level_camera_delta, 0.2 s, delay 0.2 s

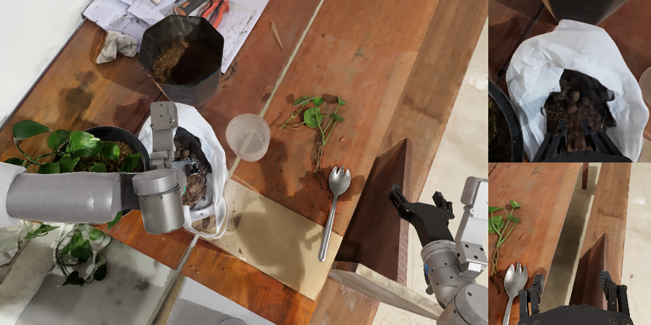R 331 642 139, 13 60 79, 98 3 -19, 72. L -133 696 217, -5 87 50, 99 -1 11, 21. Camera 769, 0 95 30, 100 0 0

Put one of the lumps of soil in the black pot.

L497531517500494501501
